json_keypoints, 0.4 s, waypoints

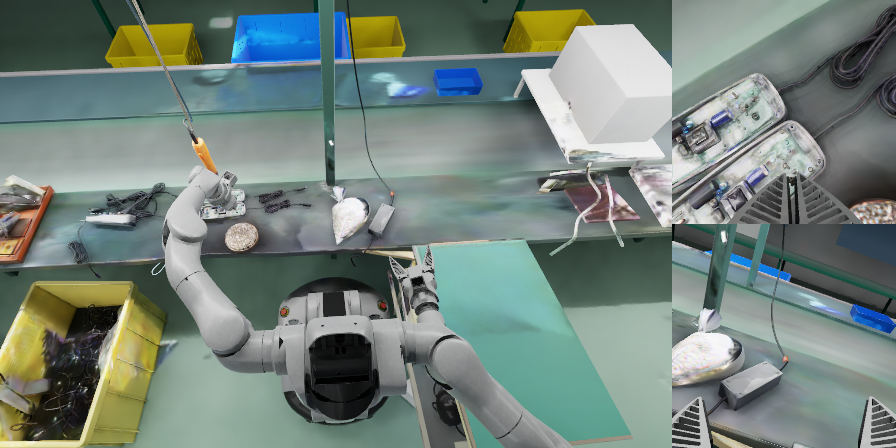R 363 -261 189, 93 -1 -36, 11 -94 31, 119. L 697 404 38, 36 0 -93, -44 -88 -17, 4. Camera -179 12 1275, 53 -2 -85, -5 -100 0
{"right": {"points": [251.2, -259.9, 232.2, 355.0, -195.1, 166.8, 370.9, -326.4, 210.2]}, "left": {"points": [653.7, 404.9, 150.4, 691.7, 393.8, 36.4, 702.2, 414.9, 40.4]}}

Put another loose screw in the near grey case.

{"left": {"points": [661.0, 403.5, 130.0, 717.9, 400.6, 24.0, 718.0, 420.6, 25.3]}}
